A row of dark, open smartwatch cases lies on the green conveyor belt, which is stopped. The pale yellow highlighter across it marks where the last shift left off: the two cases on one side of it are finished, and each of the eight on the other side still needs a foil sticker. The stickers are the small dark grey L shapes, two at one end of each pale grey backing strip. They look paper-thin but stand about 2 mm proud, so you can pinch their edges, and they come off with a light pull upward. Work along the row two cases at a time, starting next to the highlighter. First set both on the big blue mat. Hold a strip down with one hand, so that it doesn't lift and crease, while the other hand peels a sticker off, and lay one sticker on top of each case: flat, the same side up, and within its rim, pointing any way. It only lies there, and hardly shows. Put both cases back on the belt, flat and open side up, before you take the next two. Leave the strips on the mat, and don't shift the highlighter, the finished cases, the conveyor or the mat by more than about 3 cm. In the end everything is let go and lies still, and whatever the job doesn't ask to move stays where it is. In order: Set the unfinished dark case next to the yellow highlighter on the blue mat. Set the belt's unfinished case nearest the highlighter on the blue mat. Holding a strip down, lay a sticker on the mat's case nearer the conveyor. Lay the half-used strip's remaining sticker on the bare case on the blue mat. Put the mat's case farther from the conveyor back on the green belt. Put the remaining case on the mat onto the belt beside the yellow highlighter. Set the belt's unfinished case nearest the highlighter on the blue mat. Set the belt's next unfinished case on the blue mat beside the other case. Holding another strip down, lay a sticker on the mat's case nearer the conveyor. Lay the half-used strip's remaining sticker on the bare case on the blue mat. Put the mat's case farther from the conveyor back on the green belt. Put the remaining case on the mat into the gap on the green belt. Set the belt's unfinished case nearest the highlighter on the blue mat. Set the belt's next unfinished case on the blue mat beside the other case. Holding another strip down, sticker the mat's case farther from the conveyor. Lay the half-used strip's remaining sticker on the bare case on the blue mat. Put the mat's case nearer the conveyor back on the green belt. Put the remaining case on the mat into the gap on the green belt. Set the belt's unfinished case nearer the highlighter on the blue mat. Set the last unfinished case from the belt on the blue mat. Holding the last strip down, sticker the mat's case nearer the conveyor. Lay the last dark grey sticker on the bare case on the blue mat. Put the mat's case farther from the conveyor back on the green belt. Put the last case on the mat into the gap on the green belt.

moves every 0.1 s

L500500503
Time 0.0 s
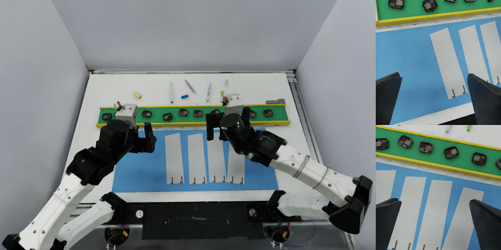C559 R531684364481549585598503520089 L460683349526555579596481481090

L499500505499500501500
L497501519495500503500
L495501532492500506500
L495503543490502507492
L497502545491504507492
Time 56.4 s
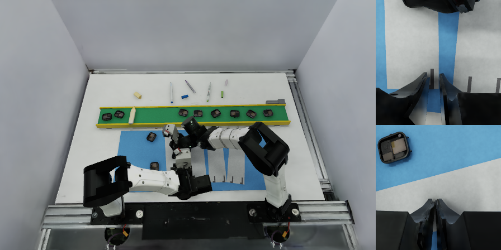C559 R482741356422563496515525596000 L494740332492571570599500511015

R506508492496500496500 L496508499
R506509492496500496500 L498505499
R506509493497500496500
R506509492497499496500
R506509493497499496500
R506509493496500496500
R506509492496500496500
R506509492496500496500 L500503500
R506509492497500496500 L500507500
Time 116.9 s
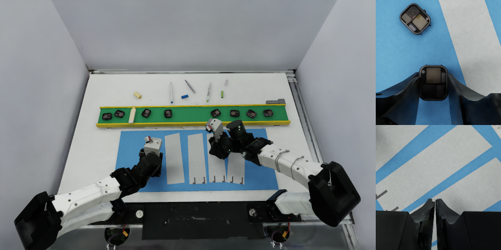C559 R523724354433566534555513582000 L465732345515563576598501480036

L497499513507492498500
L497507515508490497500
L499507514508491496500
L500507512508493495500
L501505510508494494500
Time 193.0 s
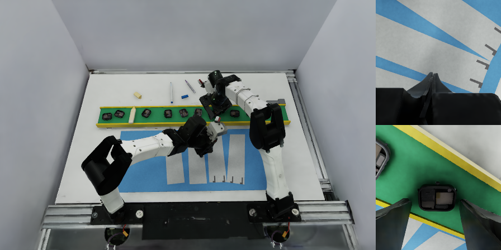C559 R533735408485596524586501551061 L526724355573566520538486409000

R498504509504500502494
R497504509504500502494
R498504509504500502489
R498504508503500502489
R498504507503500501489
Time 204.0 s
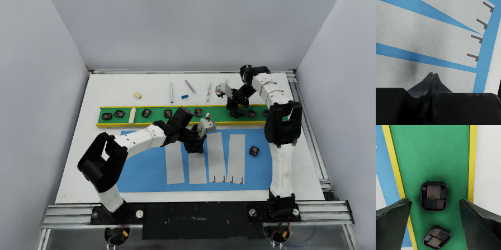C559 R555730409459591502510503599062 L516724354576566501524473407000

R501496502
R501498501
R501498501
R501498501
R501498501
R501498501
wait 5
R500502500
R500506499
R500511498
R500517497
R500518497
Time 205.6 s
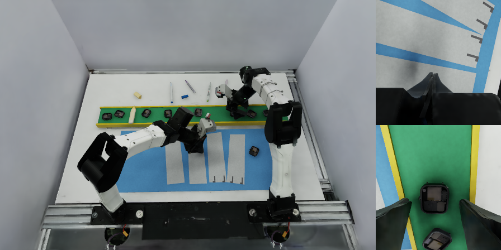C559 R555733408459591502510503599062 L516724354576566501524473407000

R499516499
R499510501
R499507500
R500505500501500499494
R500505499500500499494
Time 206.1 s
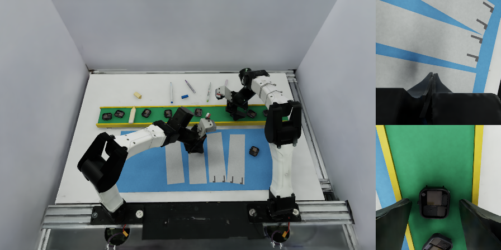C559 R555734409458591503510502599059 L516724354576566501524473407000

R500505498500500499489
R500505497500500499489
R500505497500500499489
R500504496499500499489
R500504497498500499489
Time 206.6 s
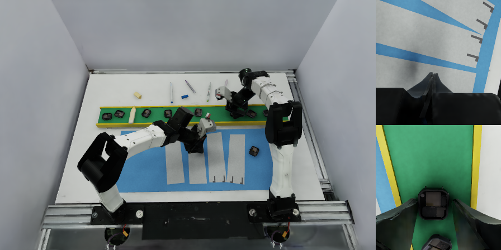C559 R554735409458591504510500600040 L516724354576566501525473407000

R501504498499500499489
R501504498499500499489
R502504499499500499489
R502504499499500499494
R502504499499500499494
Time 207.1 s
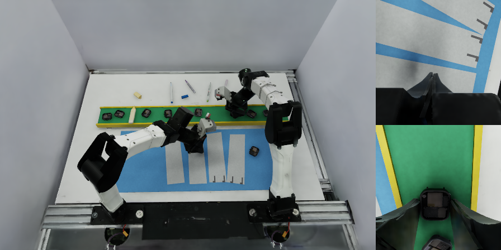C559 R554735408458591504510500600036 L516724354576566501525473407000

R502498499499500499494
R502492499499500500504
R502472498
R502453498499501500500
R505443496499506500500
R508445492500510500500
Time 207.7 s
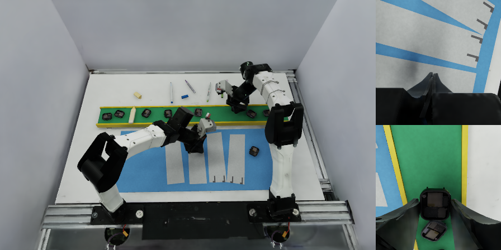C559 R554726410459591505510499599036 L516724354576566501525473407000

R515464480497517500500
R520472476498523501500
R523478475500528501500
R525482483504531501500
R527487490506533501500
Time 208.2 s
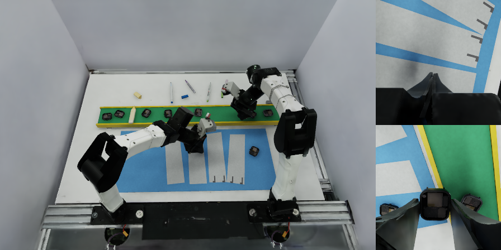C559 R559719397463593506531506595036 L516724354576566501525473407000

R526490494507534501500
R526491495507534501500
R526491495507533501500
R526496495507533501500
R527502494507533501500
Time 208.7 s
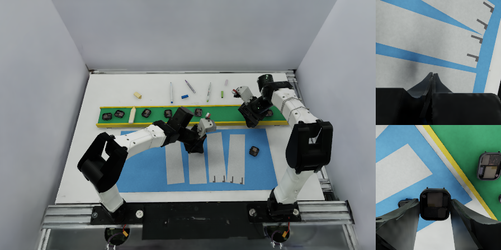C559 R569721386470593520566505575036 L516724354576566501525473407000

R524515496507530501500
R522524500507527501500
R516520507508521501500
R512520514509515500500
R509516519510511500500
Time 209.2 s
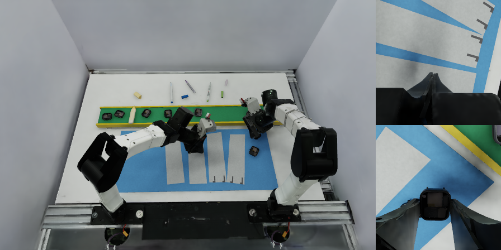C559 R575733379478594525582504557036 L516724354576566501525473407000

R507515520510508501500
R506512519509506501500
R506511519508505501500
R506510518506504501500
R505511516505504501500
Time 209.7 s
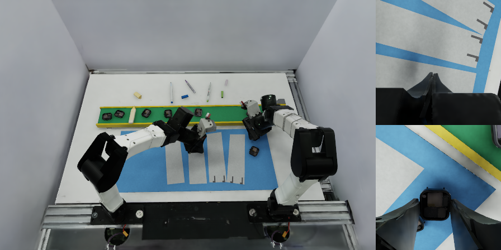C559 R575738381478593531584502554036 L516724354576566501525473407000

R505512514504504501500
R505512511503503501500
R505511511503503500500
R505508512503503500500
R505508512503503500500
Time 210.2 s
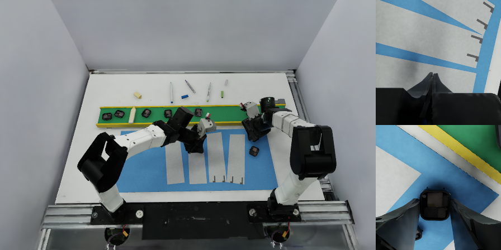C559 R575742381479592532585501553036 L516724354576566501525473407000

R505508511503503501500
R505506510502503501500
R504505510502503501500
R504502510502503501500
R505502510502503501500
R504502510502503501500
R504502510502503501500
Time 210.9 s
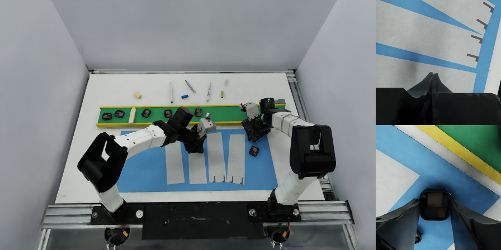C559 R575743381479592532585501553036 L516724354576566501525473407000

R504502510502502501500
R504502510
R504502510
R504502510
R504502510502501498500
R504502510503501498500
R504502510503501498500
R502501505503500498490
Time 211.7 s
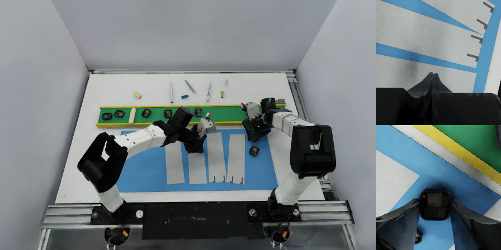C559 R575743381477592532586503552036 L516724354576566501525473407000

R500499500
R500500500503500499519
R500500500502500499520
R501500500502500498517
R506501503503500496500
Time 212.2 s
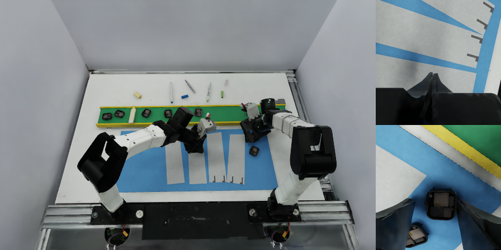C559 R574743380475591532586506551053 L516724354576566501525473407000

R507501504503500495500
R507501504503500495500
R507501504503500495500
R507496504503500495500
R507492504503500495500
R507477504503500495500
R507463504503500495500
R506460504503500496500
R499452500504500498500
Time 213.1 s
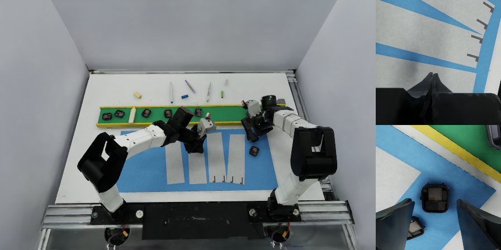C559 R575738382478592533587502550054 L516724354576566501525473407000

R494451492504501499500
R483460479504504501500
R475467472506507502500
R472477472505506502500
R470488467504508502487
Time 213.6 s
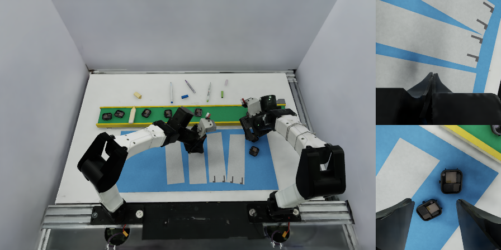C559 R570727375479589540589500546053 L516724354576566501525473407000

R472493470505511502487
R470496467506512503490
R468495469509513503486
R469495473510514503487
R470497474510515503491
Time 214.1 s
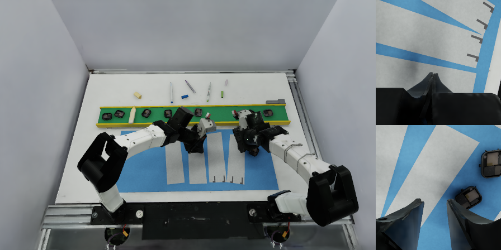C559 R557728361481587546593500537029 L516724354576566501525473407000

R471500474510515503487
R471501474511516503488
R472502475511517503491
R472499475512518503500 L502500501
R473497476512519503500 L504500503
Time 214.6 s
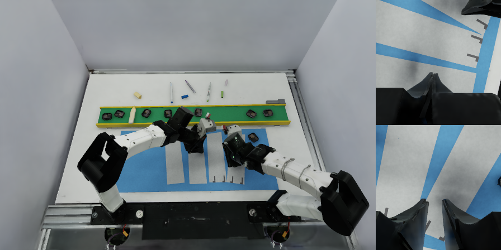C559 R544731348485583554596499527017 L516724354576565501525473407000

R475495476512520503500 L505501504499501500500
R477496476512520502500 L515504510499502500500
R481498475511521500500 L522511515498504501500
R483495479511519500500 L524517514497504502500
R485495486511517501500 L526527506497506502500
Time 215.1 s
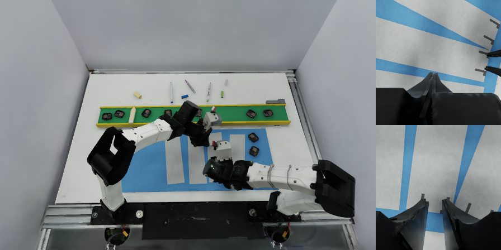C559 R532734335493578562599498514017 L523723362577564502524474406000

R490498492511516502500 L527532497497507502500
R496500497509513501500 L524529492497507502500
R500501500508509500500 L519528486498506501500
R501499504507506500500 L511525484499504500500
R501499505507503500500 L507523484
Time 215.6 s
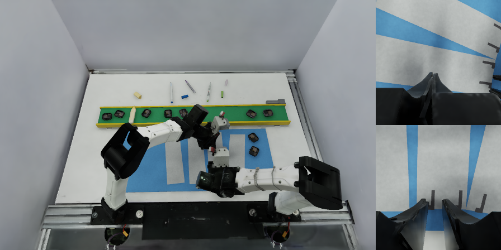C559 R529737332499575566600500502017 L531730360577564498519474405000

R502500504506501499500 L503529482
R502498503505500499500 L499528484497501502500
R504499502505500498500 L498527488497500503500
R505499502505500497500 L497527490497500503500
R506499502505500496500 L496529489497500504500
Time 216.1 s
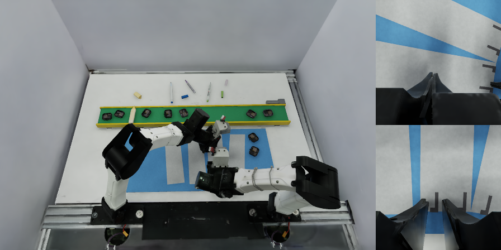C559 R528738333498574567600502501017 L532733358578563498517475405000

R507499502505499496500 L495530487496500504500
R507499502504499496500 L495530487496501504500
R507498502504499497500 L495527488496501504500
R507497502504499496500 L495526489496500504500
R507497501504499496500 L495525489496500504500
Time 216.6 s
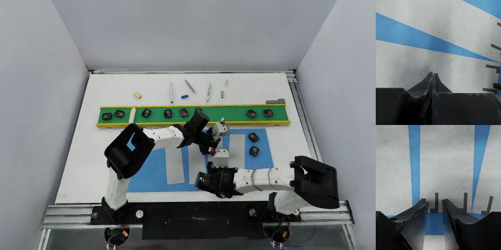C559 R528739333498574567600502500017 L532736358578563498518475405000

R507497501504499496500 L494524489496501504500
R507497501504499496500 L494523489496501504500
R507497501504499496500 L494522489496501504500
R506497501503500497500 L494521489496501504500
R505498501502500498500 L493521488496501504500
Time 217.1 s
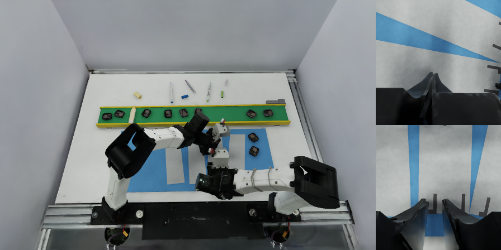C559 R529738333499572570600500501017 L532738357578563497518474405000

R504499500 L494519489496501504500
R502499500 L496512492498500503500
L499504497
L499504497
L498504497
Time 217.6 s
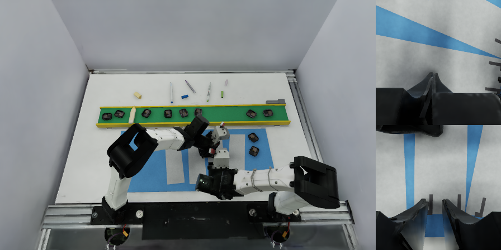C559 R530738333501571570600498501017 L532741355577564496518473405000

R498499500 L498504497
R498499500 L498504498
L498504498
L498504498
L498504498
L498503498
L498503498
R498501500 L498503498
R497503499 L498503498
R496506499500499500500 L498503498
R495509499 L498503498
R496509499 L498503498
R498511499 L498503498
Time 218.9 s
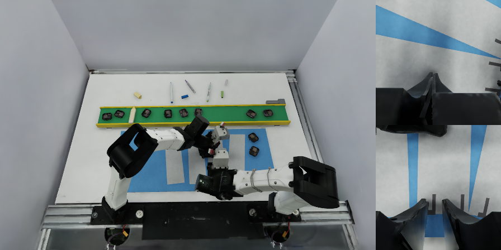C559 R529739333499571570600499502017 L532741355577564496518473405000

R500512499 L498503498
R501510500 L498503498
R501509499 L498503498
R501507500 L498503498
R501507500 L498503498
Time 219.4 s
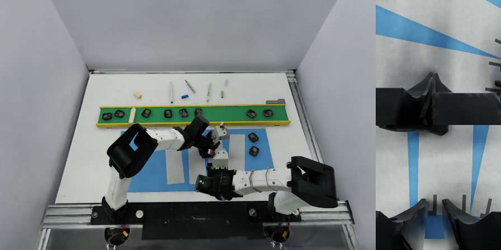C559 R529740333499571570600500502017 L532741355577564496518473405000

R501507499 L498503498
R502507499 L498503498
R502506499 L498503498
R501503500 L498503498
L498503498
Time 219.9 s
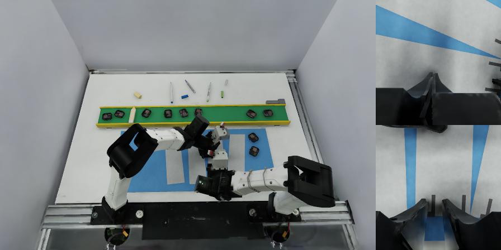C559 R529741333500571570600498502017 L532741355577564496518473405000

L498503498
L498503498
L498503498
L498503498
R500504500 L498503498
R500507500 L498503498
R500507500 L498503498
R500506500 L498503498
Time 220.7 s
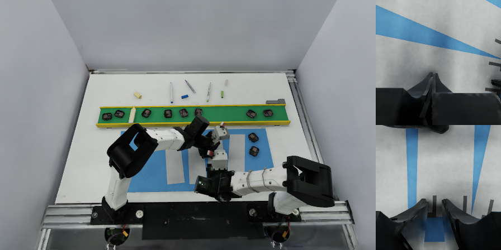C559 R529742333500571571600498502017 L532741355577564497518473405000

R501506499499500500483 L498503498
R501506499498500500483 L498503498
R502507498498500500491 L498503498
R502507498 L498503498
R502506498 L498503498
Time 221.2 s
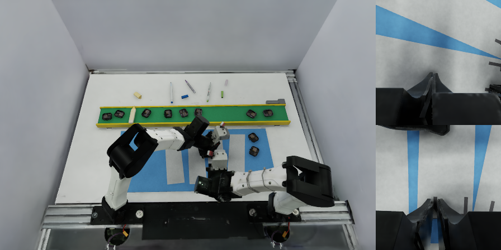C559 R528742334499570572600499502003 L532741355577564497518473405000

R502506498 L498503498
R501504497497500500498 L498503498
R501502497497500500498 L497503498
R501499497497500500498 L498503498
R501495497497500500498 L498503498
R501490497497500500498 L498503498
R500485497497500500498 L498503498
R501470498 L498503498
R502456499 L498503498
R510453506498503502498 L498503498
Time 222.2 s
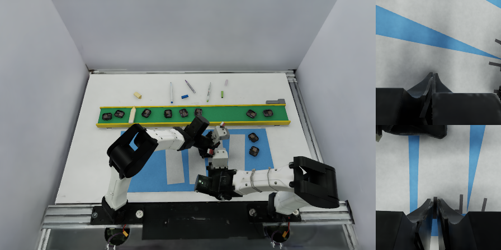C559 R529737333500570571600497502003 L532741355577564497518473405000

R521458513498505502498 L498503498
R537474519497508499498 L498503498
R543485521497508498498 L498503498
R543493521497507498498 L498503498
R532498512497503497498 L497503498
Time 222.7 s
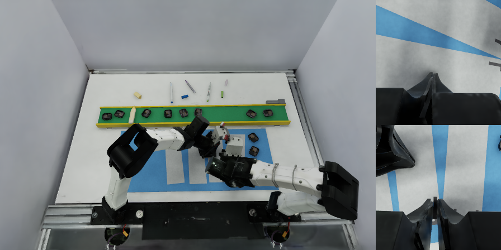C559 R542727342508570571599500488003 L532741355577564497518473405000

R528499513497503498498 L498503498
R527498515498503500498 L498503498
R534499520498505501498 L497503498
R526496517499504502498 L498503498
R522496518500503502498 L498503498
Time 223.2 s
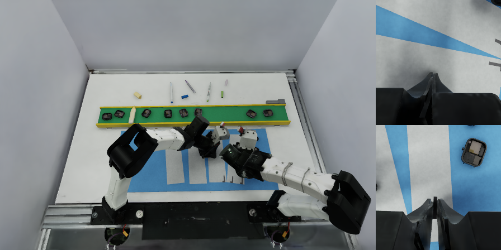C559 R555728349518571568597497478003 L532741355577564497518473405000

R521498519500502502498 L498503498
R529500523500504503498 L497503498
R523498520500503503498 L498503498
R520496521501502504498 L497503498
R518496522502501504498 L498503498
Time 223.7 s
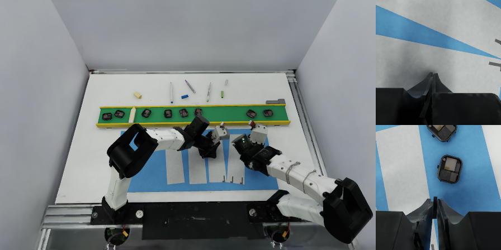C559 R567730355525572565595496469003 L532741355577564497518473405000

R522498524502502503498 L497503498
R519497521502502503498 L498503498
R512498519502500503498 L498503498
R508500517502499503498 L497503498
R508502516502499503498 L497503498
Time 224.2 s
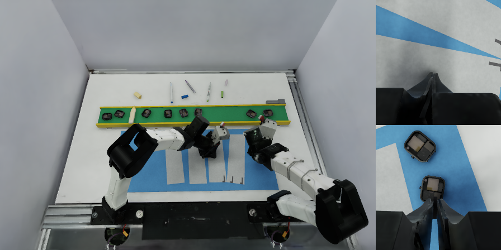C559 R576731361529572563592496462003 L532741355577564497518473405000

R506502514502499503498 L498503498
R501502512502498503498 L498503498
R498503510503497503498 L497503498
R496504508503497503498 L497503498
R497504507503498503498 L497503498
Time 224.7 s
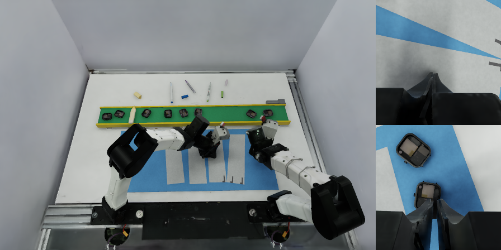C559 R578734362529573562592496461003 L532741355577564497518473405000

R497501508503498503498 L498503498
R497500508503499503498 L498503498
R497500508503499503498 L498503498
R496499507503499503498 L497503498
R496498507503499503498 L498503498
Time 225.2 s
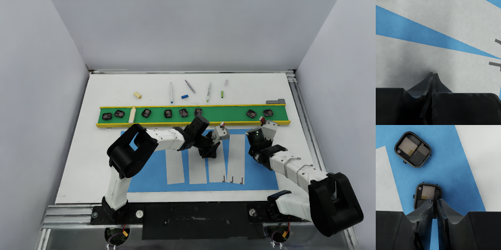C559 R578736362529573562592496462003 L532741355577564497518473405000

R497496507503499503498 L498503498
R497495507503499503498 L497503498
R497495506502499503498 L498503498
R497495506502499503498 L498503498
R497496505502499502498 L498503498
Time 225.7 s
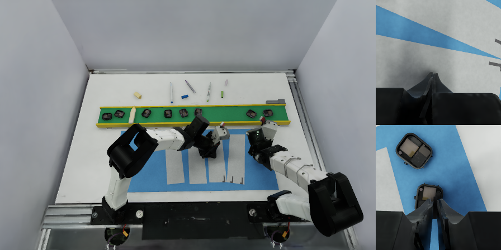C559 R578736363529573563592497461003 L532741355577564497518473405000

R497495505502499502498 L498503498
R498496504 L497503498
R498496503 L498503498
R499496503 L498503498
R499496502 L498503498
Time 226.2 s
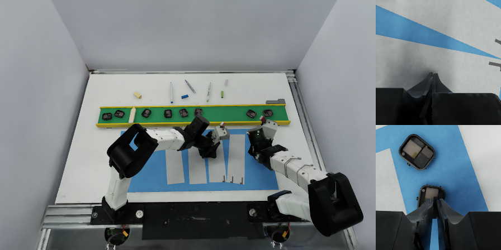C559 R577736363527573563593499462003 L532741355577564497518473405000

R499496502 L498503498
R499496502 L498503498
R499496502 L498503498
R500497502 L498503498
R500498502 L498503498
L497503498
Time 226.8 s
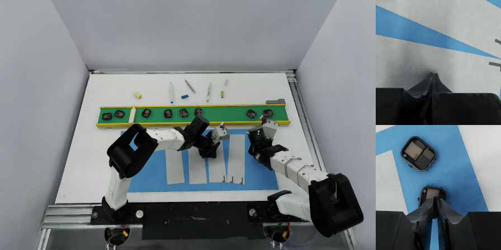C559 R577736364527572564593499462003 L532741355577564497518473405000

L498503498
L498503498
L498503498
R500502500 L498503498
R501504501 L498503498
R501507501 L498503498
R501510501 L497503498
R501511499 L497503498
R502514497 L497503498
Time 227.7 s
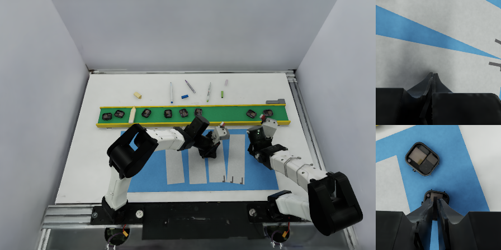C559 R576735366526571566593501462003 L532741355577564497518473405000

R503515495 L498503498
R503515494497500499498 L497503498
R503515492496500499498 L498503498
R503515491496500499498 L497503498
R504515491496500499498 L497503498
